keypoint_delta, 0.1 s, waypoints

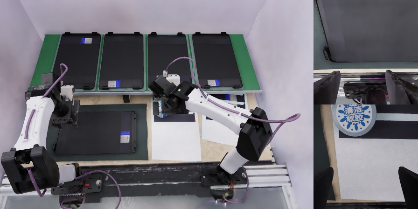R 78 824 442, -1 88 48, 100 -1 4, 89. L -337 832 372, -1 98 17, 100 1 3, 62. Camera 963, 3 87 50, 100 -3 0

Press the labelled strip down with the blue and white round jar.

R512473484491496504501500504 L500500500505499499496499498
